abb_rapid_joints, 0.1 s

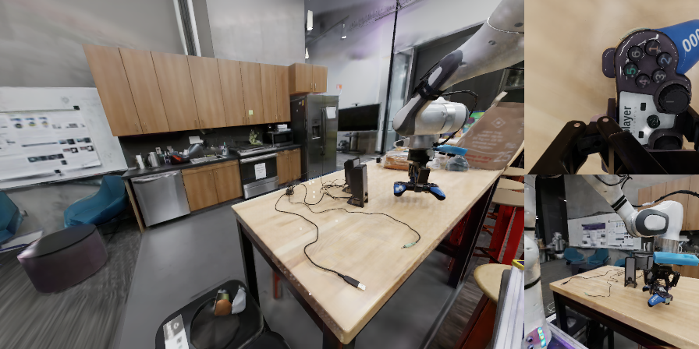R joints -19 5 -28 -132 5 132 -80, 339 -358 55, -6 7 -100, -50 86 9, 58. Camera 149 497 364, 81 -51 -30, -55 -83 -9
MoveAbsJ [-19.2,5.1,-27.6,-132.1,5.0,131.5,-80.2], vmax, fine, tool0;
g_MoveTo 58.2;

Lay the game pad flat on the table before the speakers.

MoveAbsJ [-19.5,0.3,-28.4,-138.9,3.1,134.7,-79.4], vmax, fine, tool0;
g_MoveTo 18.1;
